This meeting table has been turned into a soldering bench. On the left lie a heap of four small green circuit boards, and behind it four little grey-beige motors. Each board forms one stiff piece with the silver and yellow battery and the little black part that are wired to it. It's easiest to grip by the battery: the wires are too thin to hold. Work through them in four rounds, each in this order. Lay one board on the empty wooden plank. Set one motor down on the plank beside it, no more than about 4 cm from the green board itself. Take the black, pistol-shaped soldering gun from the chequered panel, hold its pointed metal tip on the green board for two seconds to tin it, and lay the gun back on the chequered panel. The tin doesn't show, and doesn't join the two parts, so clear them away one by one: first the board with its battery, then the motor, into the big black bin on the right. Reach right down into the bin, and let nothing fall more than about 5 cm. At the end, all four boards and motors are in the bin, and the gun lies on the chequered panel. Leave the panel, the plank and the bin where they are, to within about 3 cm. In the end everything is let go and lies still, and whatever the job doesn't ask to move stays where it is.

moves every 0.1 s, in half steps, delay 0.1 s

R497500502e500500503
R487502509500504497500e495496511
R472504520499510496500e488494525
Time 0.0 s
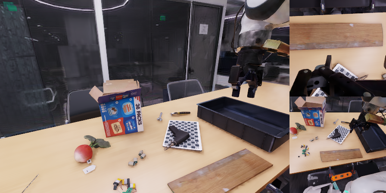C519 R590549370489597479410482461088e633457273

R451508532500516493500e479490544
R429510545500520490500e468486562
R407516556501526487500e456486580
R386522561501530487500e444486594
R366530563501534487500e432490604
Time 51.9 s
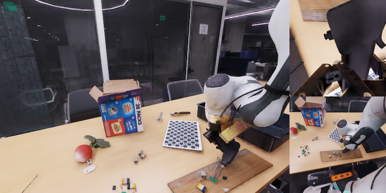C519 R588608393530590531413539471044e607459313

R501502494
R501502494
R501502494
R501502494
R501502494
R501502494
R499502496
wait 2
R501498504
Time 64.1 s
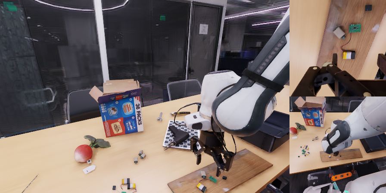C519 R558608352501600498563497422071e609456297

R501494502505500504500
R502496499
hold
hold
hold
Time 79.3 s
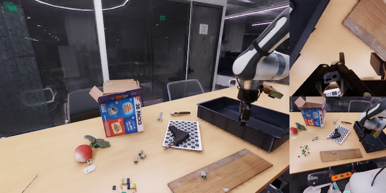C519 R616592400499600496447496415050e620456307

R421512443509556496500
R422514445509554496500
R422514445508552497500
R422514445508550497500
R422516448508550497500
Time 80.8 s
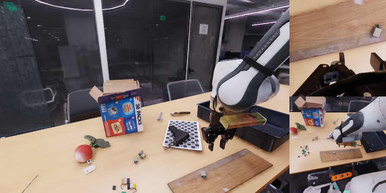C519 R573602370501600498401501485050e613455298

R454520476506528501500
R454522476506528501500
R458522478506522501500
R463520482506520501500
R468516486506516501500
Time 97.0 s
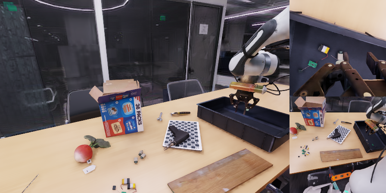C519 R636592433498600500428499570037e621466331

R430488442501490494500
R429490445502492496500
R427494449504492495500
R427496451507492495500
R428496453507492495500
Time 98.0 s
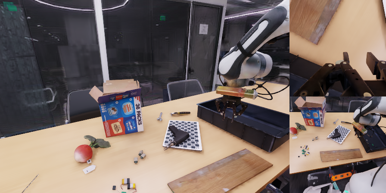C519 R605591410499600496419501558037e617459315

R428496460508492497500
R426496461508492497500
R425498462509490496500
R425498462509490496500
R425500462508490497500
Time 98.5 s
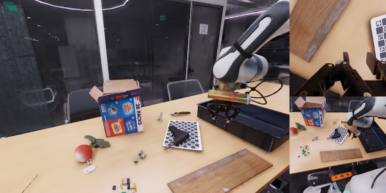C519 R590592400499600496415501552037e615457309

R423500464508492497500
R423500466509492499500
R423500466509492499500
R421502465509492499500
R420502466507492500500
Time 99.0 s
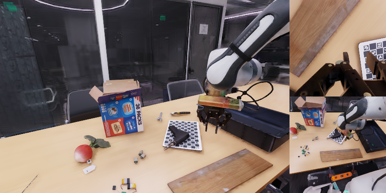C519 R575594389500600496411502546037e613456305

R418504467507492500500
R418504467507490500500
R415506467507492500500
R415506467508492501500
R414508468508492501500
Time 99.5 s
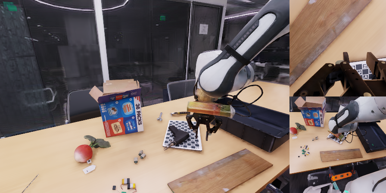C519 R559595378501600497408502539037e610456303

R412512469507492500500
R412514469507492500500
R409518471506492501500
R406520471506490501500
R403520473506490501500
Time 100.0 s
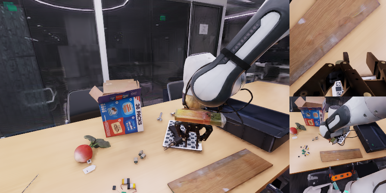C519 R546597368501600498406502533037e607457302

R400520475504492502500
R395520476504492502500
R393520477504492502500
R392522476504492502500
R390522475505492504500
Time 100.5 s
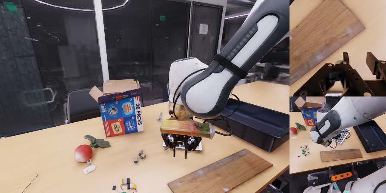C519 R533600359502600498404502526037e602458304

R388524473503492505500
R387524472502490503500
R389524471502490503500
R389524471502492503500
R411520484
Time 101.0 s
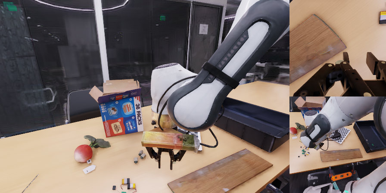C519 R518603349502600499402502519037e595461307

R418520487502496503500
R425518491
R427516493502496503500
R432514494
R439512497
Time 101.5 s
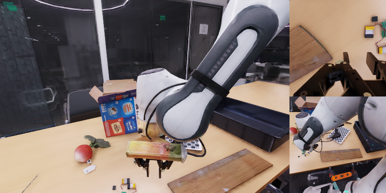C519 R508605344501600499401501515037e590463309

R446512499501498502500
R450510501
R452510502
R454510501
R457510501
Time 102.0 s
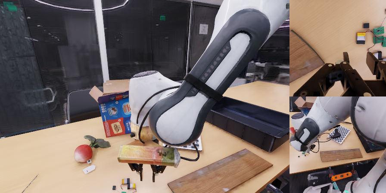C519 R503606341500600499401501513037e587465310

R457510501503500500500
R463508504
R467506506
R472506510
R474504511
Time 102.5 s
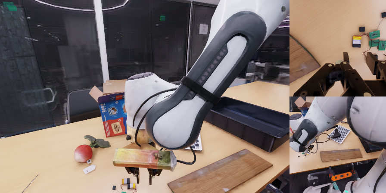C519 R500607340500600499401500512037e585466311

R474504511
R477504509
R485506506
R491504501
hold
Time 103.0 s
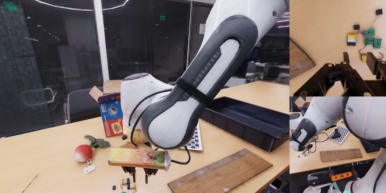C519 R497607341500600500401500513037e584467312

hold
R503496498
R504496499
R504496499
R504496499
R504496499
R504496499
R504496499
R504496499
R507524495
R508550490500498500500
R508552490
R500566493
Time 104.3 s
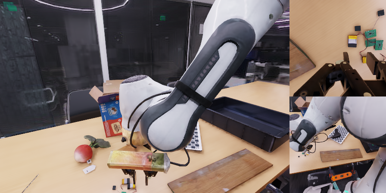C519 R498609340502600500401502512037e582468313

R494570499
R492570503
R491562504
R489554505
R486546505
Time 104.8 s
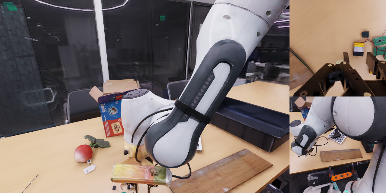C519 R499618339502600500401503512037e578472316

R485540506
R485538506
R483536507
R484536509
R484536509
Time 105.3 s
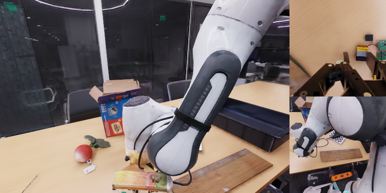C519 R499623339502600500401502512037e576474317

R484530509
R483526507
R483520507
R483518507
R483516507
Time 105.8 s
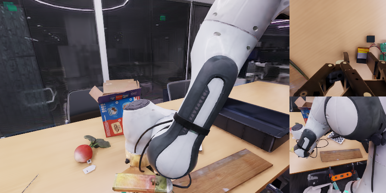C519 R499625339502600500401502512037e575475318

R484516509
R487516506
R491512504
R494508502
hold
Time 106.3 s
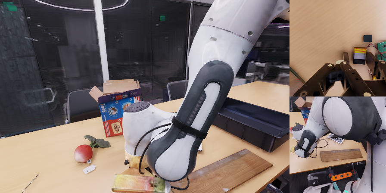C519 R498627340500600500401500512037e573477318

hold
R502496499
R503496500
R504496499
R504496499
R504496499
R504496499
R504496499
R504496499
R504496499500500500463
R504496499500500500463
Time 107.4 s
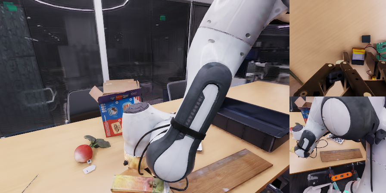C519 R497628340500600500401500512035e573477319

R504496499500500500465
R504496499500500500475
R504498499500500500479
R504498499499500498479
R504500499499500498479
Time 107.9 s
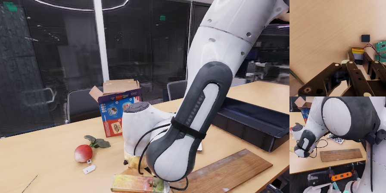C519 R497627340500600500401500512020e573477318

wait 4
R503474500
R502446499
R510422500
R519406499
R541408503
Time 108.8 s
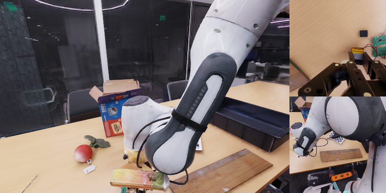C519 R497621341501600501401501513020e576474317

R559416507
R554442504
R542464500
R521482492
R508494487
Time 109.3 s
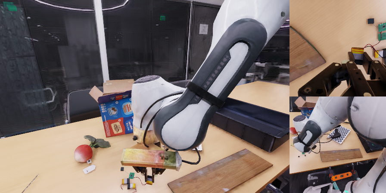C519 R505609344501600501401501514020e586466312

R499498488
R496498491
R493498493
R494496495
R494498495
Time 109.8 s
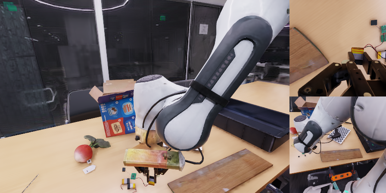C519 R506609343501600501401501513020e587465311

R496498498
R496498501
hold
hold
R523500508501492502490
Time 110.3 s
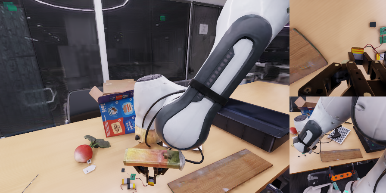C519 R506608342501600500401501512020e588464311

R549502514501482502490
R578504521501476502490
R593504525502472503490
R599504523502470503490
R600502520503470505490
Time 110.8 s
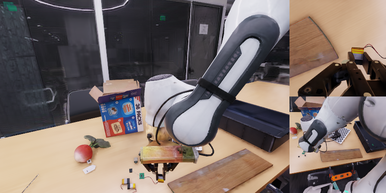C519 R516609346502600499400502500020e592463310

R599500519503468505490
R596500518505468507490
R595500521506468505490
R595498521506468505490
R597498523506470505490
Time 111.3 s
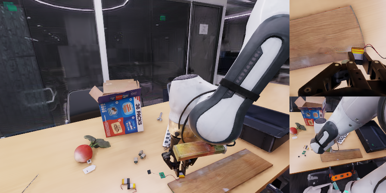C519 R534610350502600499402502480020e599460307

R596498525506470505490
R597498527506472505490
R596500528506474505490
R596502528506476505490
R594504529506476505490
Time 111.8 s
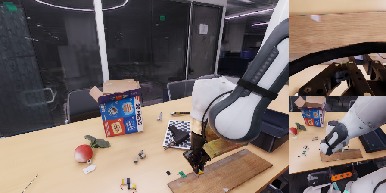C519 R552611354501600499407501463020e605457304

R594508529506472505490
R592510530506470505490
R565506523508478504490
R555514520508476504490
R546518517507476503490
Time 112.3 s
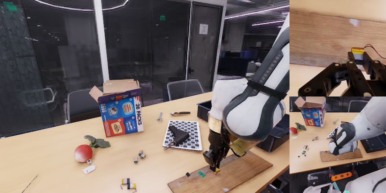C519 R569614358500600499414500448020e609457304

R544522518507474503490
R532518517505482504490
R519526516505488504490
R508532514505494504490
R502534510
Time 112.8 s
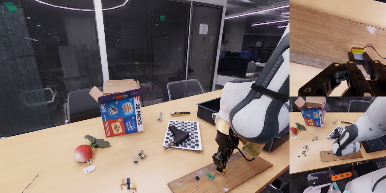C519 R575616360499600500421500438020e609457306

R502536510
R502532510
R501530512
R499528513
R498526514
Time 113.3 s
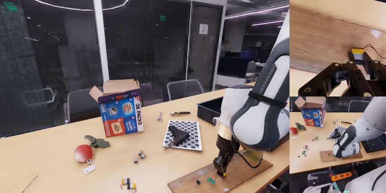C519 R576621359499600500421499438020e607459312

R495522513
R492516513
R489510515
R489506515
R489506515
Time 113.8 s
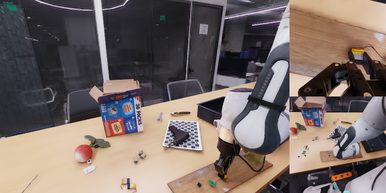C519 R577623359499600500422499438020e606460315

R489506515
R491506511
R493506507
R495504503
hold
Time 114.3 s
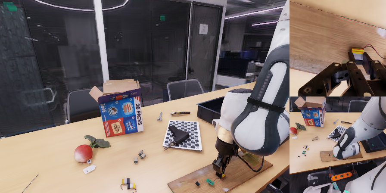C519 R576624361498600502422500437020e605461316

hold
hold
hold
hold
R502498499500500500519
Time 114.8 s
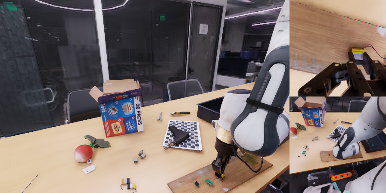C519 R576624361498600502422500438020e604461317

R502496499500500500519
R502496499500500500519
R502496499500500500513
R502468499
R499442498
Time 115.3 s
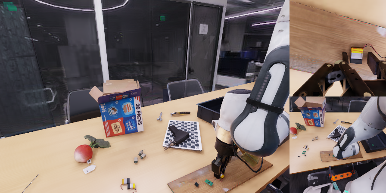C519 R575624361498600502422500438040e605461316

R481424501499506498500
R463414504499512498500
R443426509499516498500
R425440511497520500500
R413462512496520498500
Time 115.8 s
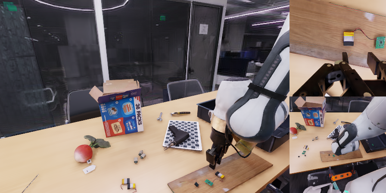C519 R569614364498600504419500442040e608457307

R406476512493520497500
R403490515493518497500
R402498517493516497500
R402508520493516497500
R400514521492518496500
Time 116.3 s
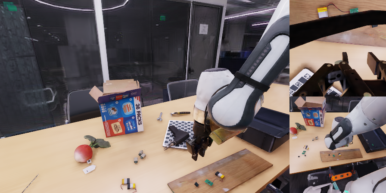C519 R553607367497600505412500452040e606458306

R399516520492518496500
R397516521492518496500
R396516519492518496500
R397516521492520496500
R397516521492520496500
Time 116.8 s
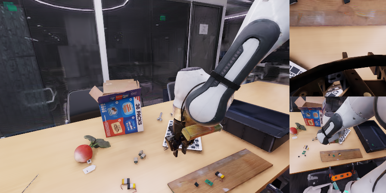C519 R535607372498600504407499462040e599461313

R398518523492520496500
R398518523494518495500
R398520523494518495500
R400520524494520495500
R400520524494520495500
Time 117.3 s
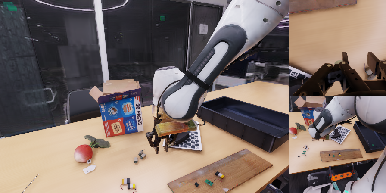C519 R517607376497600503403498474040e591467319

R404522526494518495500
R411522523494516495500
R429522518494514495500
R442522514494512495500
R451522510495510493500
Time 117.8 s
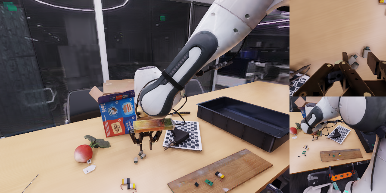C519 R500607381498600502401498485040e582474324

R459520507495508493500
R465518505495508493500
R471518504494506495500
R475518503494504495500
R480518499495504496500
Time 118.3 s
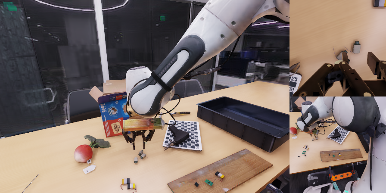C519 R494607383498600502401498490040e578477326

R480520497495504496500
R479520495494504495500
R484518494495504493500
R488518494495502493500
R494518492497502495500
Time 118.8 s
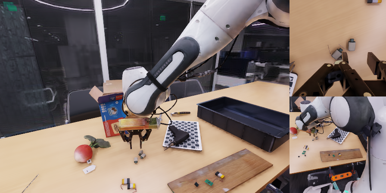C519 R491607384498600502400498492040e577479327

R499518491495500496500
R500518493495500496500
R500518493495500496500
R500516493495500496500
R498512494
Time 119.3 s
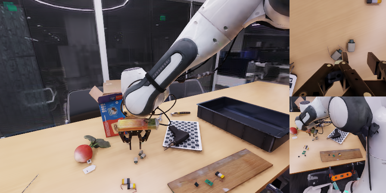C519 R490608383499600501400499492040e576480327

R498506497
hold
R499496498
R500496497
R500496497
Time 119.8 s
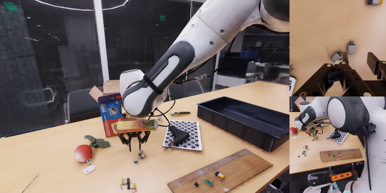C519 R490610383500600500400500492040e575481328

hold
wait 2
R504498499
R504498499
hold
hold
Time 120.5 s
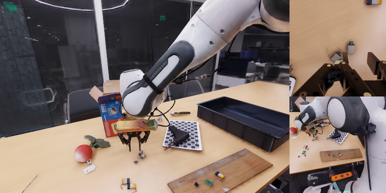C519 R490610383500600500400500492040e575481328

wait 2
R502526499500502500500
R502548499500504500500
R502552499
R498562501
R492562503
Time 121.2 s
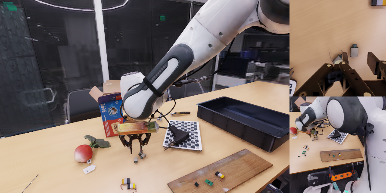C519 R491613382502600499400502492040e574483328

R489560505503504505500
R486554505503504505500
R486546505505504504500
R486536508505504504500
R486532508505504504500
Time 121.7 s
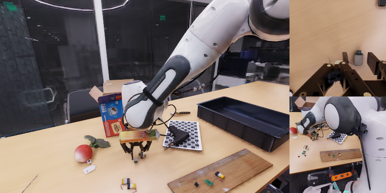C519 R492622382502600498400502492040e571486330

R484530509505504504500
R484532509503504505500
R484534509502504503500
R485530510504504502500
R484524512505504504500
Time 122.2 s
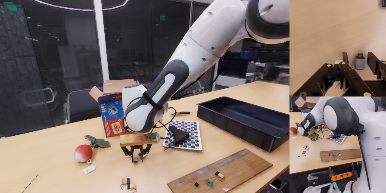C519 R492624382502600498400502492040e571487331

R482520513505504504500
R481516511505504504500
R482516510505504504500
R482516510505504504500
R485514510
